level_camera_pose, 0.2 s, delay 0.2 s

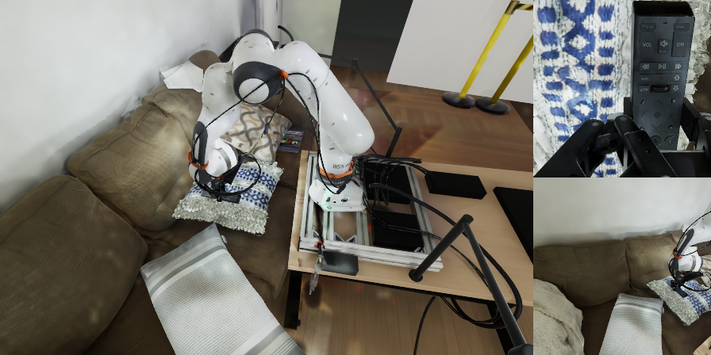R -205 920 787, 6 100 -4, -26 -2 -97, 45. Camera 1105, 0 71 70, 100 0 0
R449730447506600496474498403045

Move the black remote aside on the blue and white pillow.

R450736447507600499472501404006
